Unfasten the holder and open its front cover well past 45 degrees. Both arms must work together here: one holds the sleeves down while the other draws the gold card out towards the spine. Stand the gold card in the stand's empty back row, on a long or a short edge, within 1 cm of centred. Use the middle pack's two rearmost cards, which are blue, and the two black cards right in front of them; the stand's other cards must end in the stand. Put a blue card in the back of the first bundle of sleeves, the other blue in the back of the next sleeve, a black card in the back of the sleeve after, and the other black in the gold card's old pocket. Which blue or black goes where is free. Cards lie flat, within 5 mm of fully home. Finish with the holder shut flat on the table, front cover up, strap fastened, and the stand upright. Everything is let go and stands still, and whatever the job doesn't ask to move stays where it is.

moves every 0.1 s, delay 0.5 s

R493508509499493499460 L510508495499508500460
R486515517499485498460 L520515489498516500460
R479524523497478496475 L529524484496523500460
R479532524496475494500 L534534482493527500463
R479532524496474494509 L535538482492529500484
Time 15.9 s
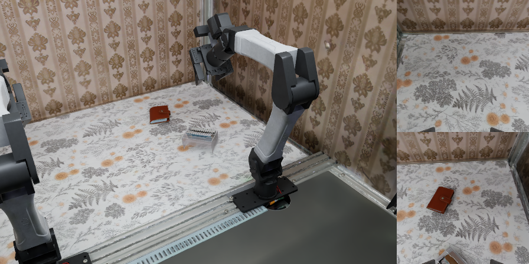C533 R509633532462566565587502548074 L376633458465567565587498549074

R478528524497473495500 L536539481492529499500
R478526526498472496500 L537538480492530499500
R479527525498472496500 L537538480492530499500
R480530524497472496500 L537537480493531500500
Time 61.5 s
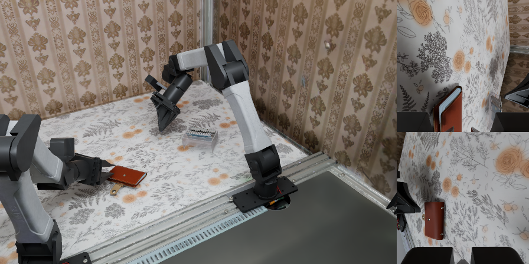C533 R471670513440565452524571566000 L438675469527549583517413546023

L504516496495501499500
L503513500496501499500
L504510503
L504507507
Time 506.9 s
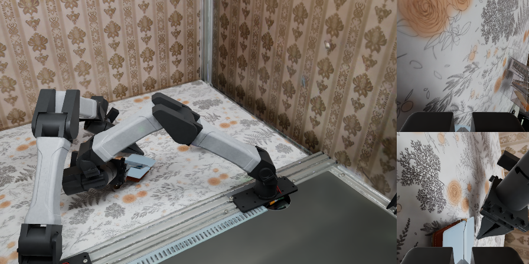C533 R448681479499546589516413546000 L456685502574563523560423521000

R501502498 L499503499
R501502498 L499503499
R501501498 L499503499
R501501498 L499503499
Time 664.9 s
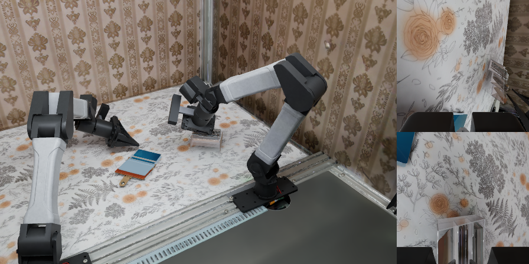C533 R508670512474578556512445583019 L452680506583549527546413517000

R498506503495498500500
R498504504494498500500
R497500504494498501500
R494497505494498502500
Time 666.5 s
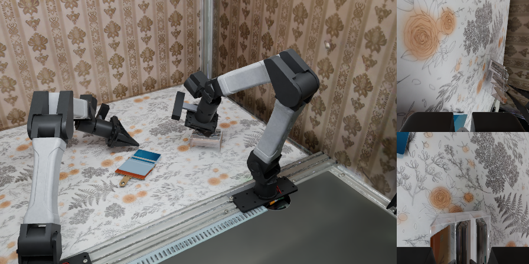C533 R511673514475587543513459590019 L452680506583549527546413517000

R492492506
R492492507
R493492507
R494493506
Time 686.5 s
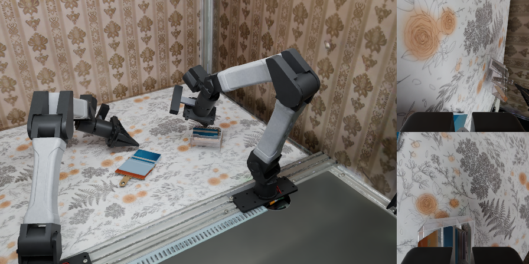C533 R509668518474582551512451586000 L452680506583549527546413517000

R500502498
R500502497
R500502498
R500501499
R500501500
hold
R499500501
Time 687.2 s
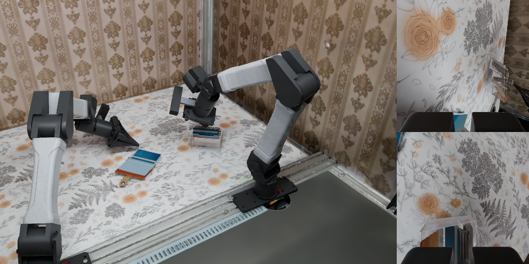C533 R509668518474582550512451587000 L452680506583549527546413517000

R498500502
R498500502
R498500501
R498500501
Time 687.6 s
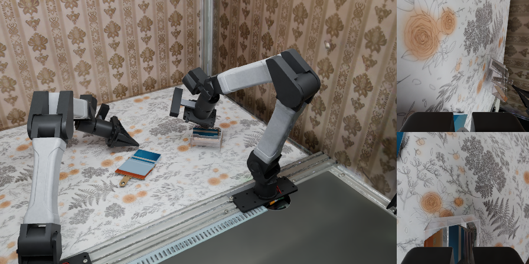C533 R509669517474583549511452587000 L452680506583549527546413517000

hold
hold
hold
hold
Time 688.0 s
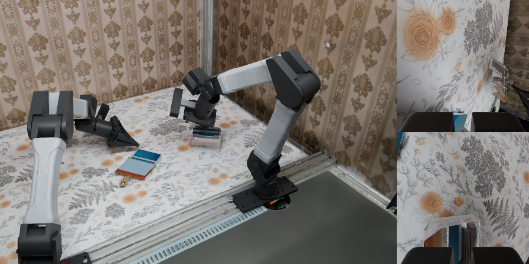C533 R509669517474583550512451587000 L452680506583549527546413517000

R500501501
hold
hold
R501502500
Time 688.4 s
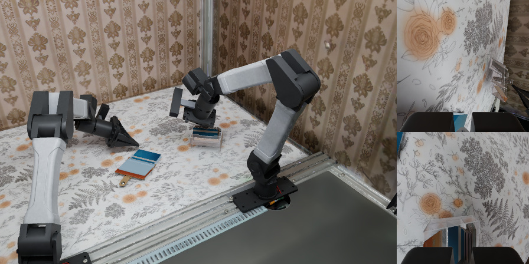C533 R509669517474582550512451586000 L452680506583549527546413517000

R501502500
R501502500
R500502500
R500502499
R500502498
R500502497
R500502496
R500502495
R500502495
R500502494
R500502494
R500502493
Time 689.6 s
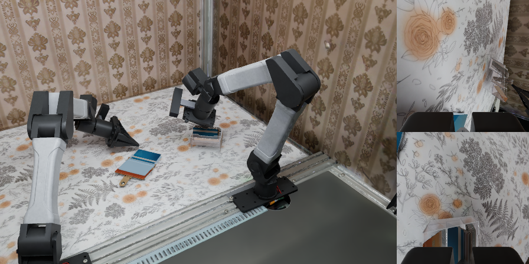C533 R509669517473582551512451586000 L452680506583549527546413517000

R500502493
R500502494
R500502495
R500502495
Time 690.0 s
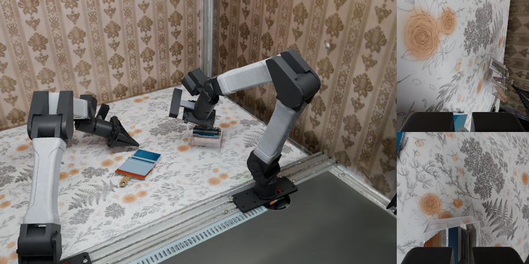C533 R509669517474582551512450586000 L452680506583549527546413517000

R500502495
R500502495
R500502496
R500502497
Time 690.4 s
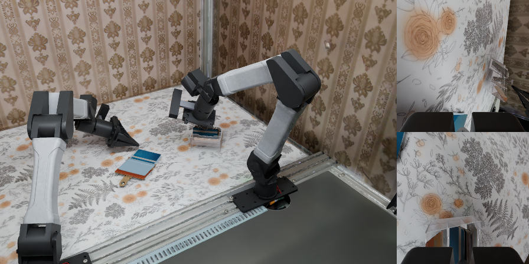C533 R508669516474582551512450586000 L452680506583549527546413517000

R500502498
R501502498
R501501499
hold
hold
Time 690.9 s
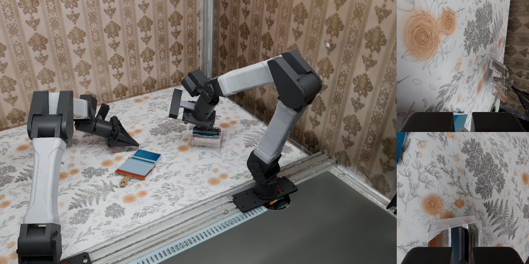C533 R508669516474582551512450586000 L452680506583549527546413517000

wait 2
R501501499
R500501498
R500502498
R500502497
R500502497
R500502497
R500502497
R500502497
R500502497
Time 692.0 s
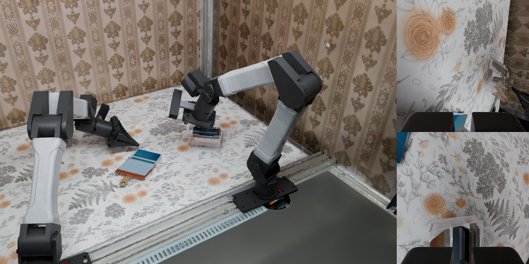C533 R508669515474582551512450586000 L452680506583549527546413517000

R500502498
R500502498
R500502497
R500502497
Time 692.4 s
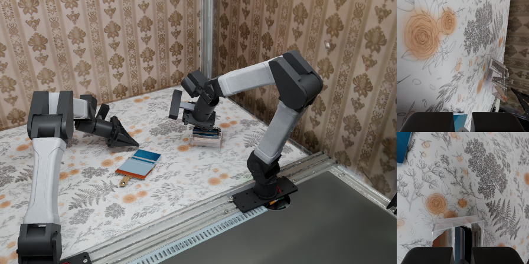C533 R508670514473582551512451586000 L452680506583549527546413517000

R500502497
R500500499499500500500
R500499500498500501500
R501497501
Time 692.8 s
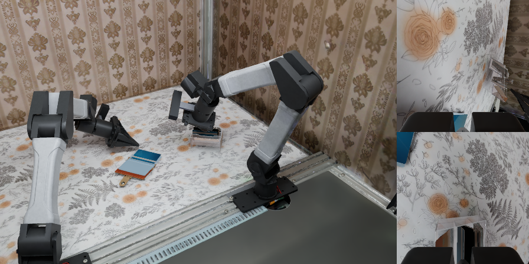C533 R508670513473582550512451586000 L452680506583549527546413517000

R499494502498500501500
R499493503497500502500
R498490506498501502500
R492487510495501505510
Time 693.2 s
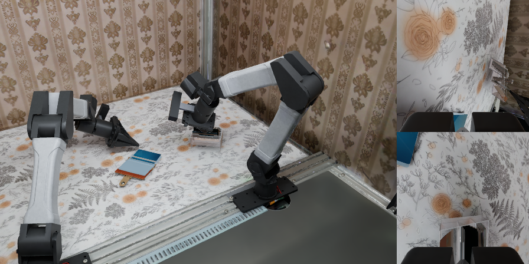C533 R508670512473583549511452587000 L452680506583549527546413517000

R490485510490501507510
R486483513493501508507
R485485512498499508500
R485486513502499507500
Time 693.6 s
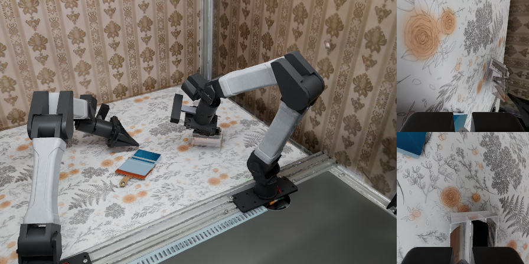C533 R510672509475586544509457590000 L452680506583549527546413517000

R488485514504500505500
R489485514504500505500
R489485514504500505500
R492488513504500503500
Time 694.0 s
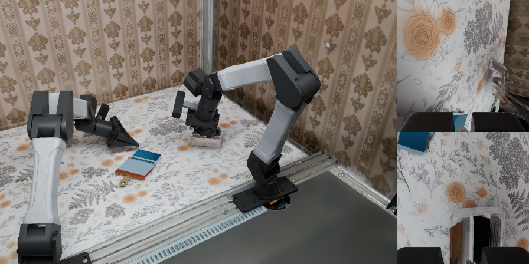C533 R512672508477591534512468594011 L452680506583549527546413517000

R495493509503500502500
R498497506
R500498503
R500499502
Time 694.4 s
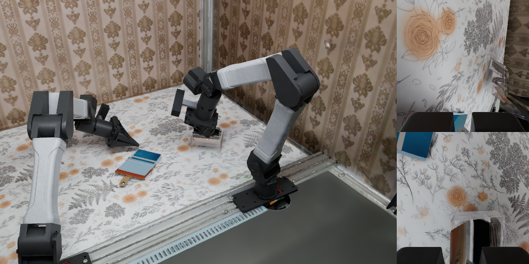C533 R510671509473591533512469594010 L452680506583549527546413517000

R499499502
hold
hold
hold
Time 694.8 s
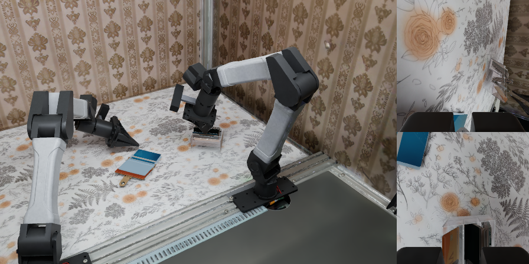C533 R508669511471589535513468594010 L452680506583549527546413517000

hold
R501501501
R501502501
R501503501
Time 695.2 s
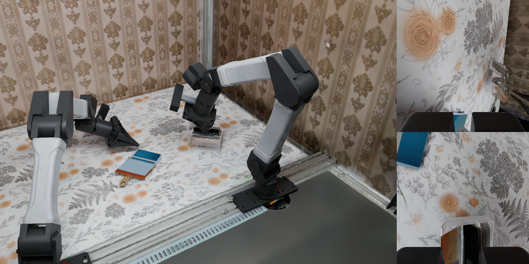C533 R508668511471589535513467594010 L452680506583549527546413517000

R501504501
R502505500
R502506500
R502507499
R503508498
R504509497
R504510497
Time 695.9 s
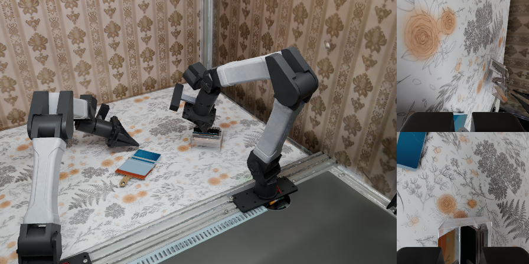C533 R508668512470588536513467593010 L452680506583549527546413517000

R504512496498500498500
R505513495497500498500
R506512494497500498500
R507512493497500497500
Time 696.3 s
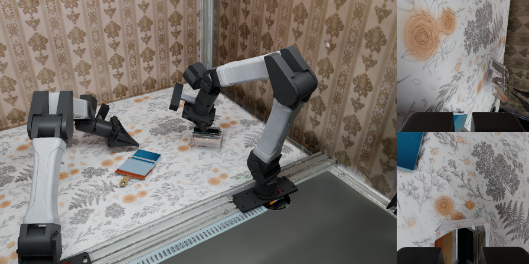C533 R507669514470588537514466593010 L452680506583549527546413517000

R506511493497499498495
R506511493497499498495
R506511492497500498496
R505511492497500498500
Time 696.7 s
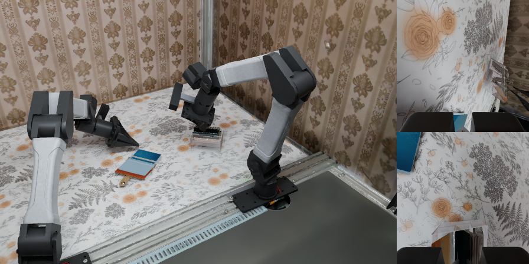C533 R507669515469587538514465593010 L452680506583549527546413517000

R505510493497500498500
R503507495
R501504497499500499505
R500502498
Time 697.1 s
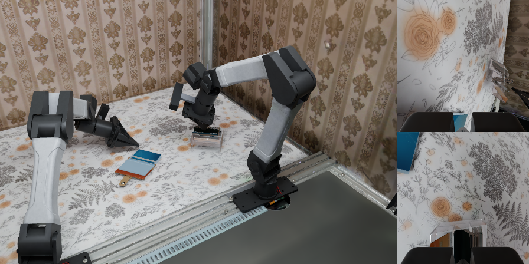C533 R507669515470588538514465593000 L452680506583549527546413517000

hold
hold
R500499498
R500498498
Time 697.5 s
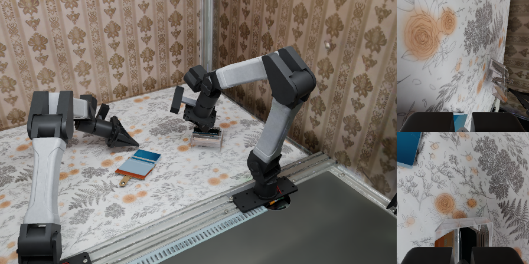C533 R508671514471589536513466593000 L452680506583549527546413517000

R500496498
R500494498
R500493497
R499491498
R497487498
R496483498
R494479498502500503500
R493475501503500504500
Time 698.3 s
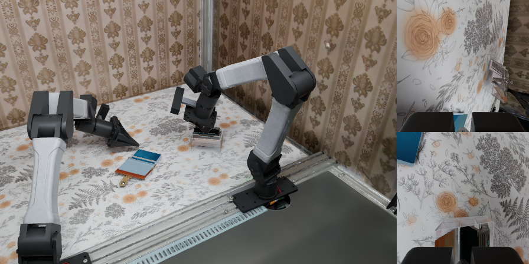C533 R509672513472589535513467594000 L452680506583549527546413517000

R491472502504500505500
R490471503505500505500
R490469502505500505500
R491468501505500505500
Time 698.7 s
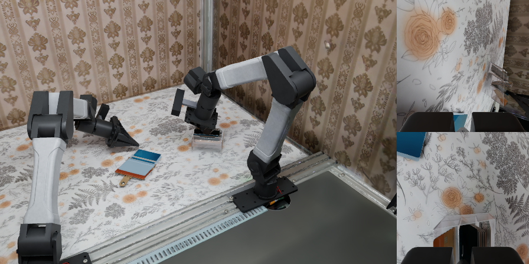C533 R510672511474591532512470595000 L452680506583549527546413517000

R491467501506501505500
R491466502506501505500
R492466502506501504500
R494466502506501504500
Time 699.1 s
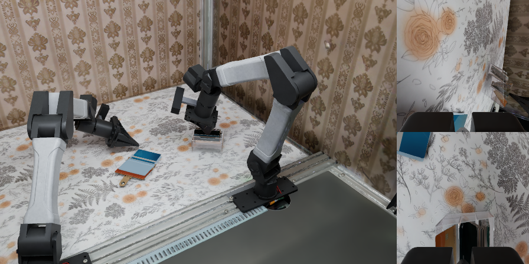C533 R510670509475592531511471595000 L452680506583549527546413517000

R494471504506501504500
R495476505506501504500
R496480505506501504500
R496481505505501503500
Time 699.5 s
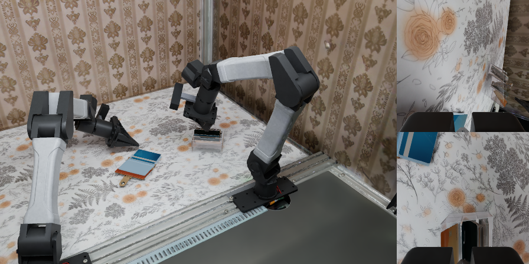C533 R509665508474592530511472595000 L452680506583549527546413517000

R496481505505501503500
R496482505505501503500
R497485505505501503500
R499490503503501502500
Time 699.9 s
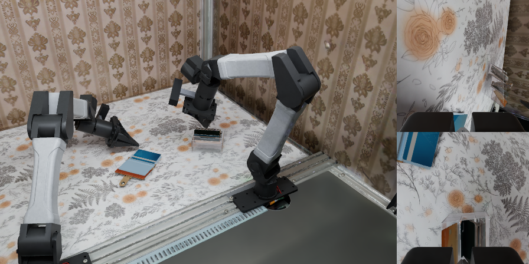C533 R509662507473591531511471595000 L452680506583549527546413517000

R500496501
hold
hold
hold
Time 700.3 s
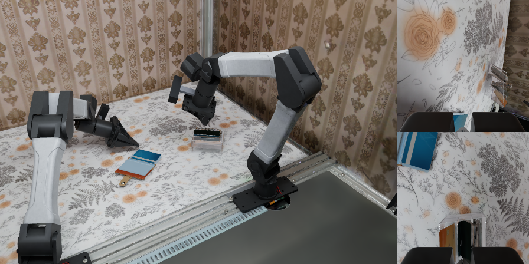C533 R508660508472590533512470595000 L452680506583549527546413517000

R500505498500499500515
R501510497500498500515
R502515496500497500510
R505522494499496499500
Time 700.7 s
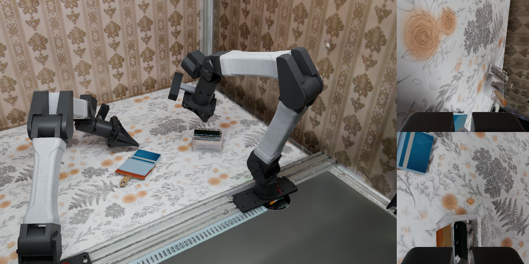C533 R508657508471589535514467594000 L452680506583549527546413517000

R507526491498496497500
R506525491497496497500
R504520493498496498500
R503517495498496499500
R503516496498497499500
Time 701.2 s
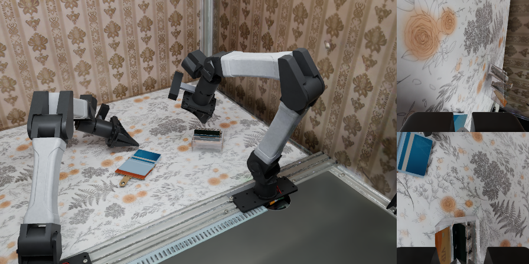C533 R507658509469588537514466593015 L452680506583549527546413517000

R503517497498497499500
R503517498497498498500
R504518497497498498500
R504519498497498498500
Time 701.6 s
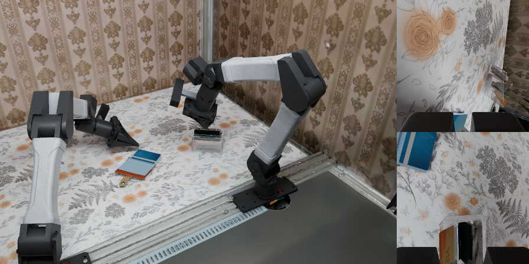C533 R508662508470588536512466593015 L452680506583549527546413517000

R504520497497497498500
R505521497496498497500
R505519497496498497500
R505518497496498497500
